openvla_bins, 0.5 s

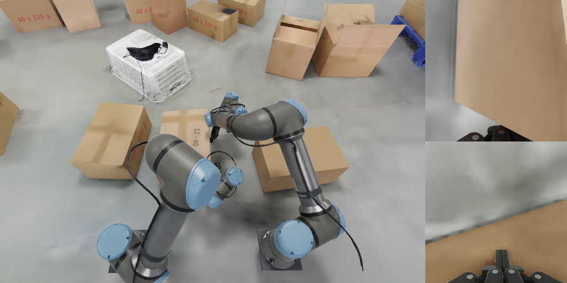R -9 -5 1378, -37 83 43, 4 47 -88, 0. L 3 176 1215, -32 9 94, -3 -100 9, 0. Camera 1222, 0 -56 -83

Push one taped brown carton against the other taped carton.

125 129 127 127 130 130 0 122 127 125 129 130 130 0
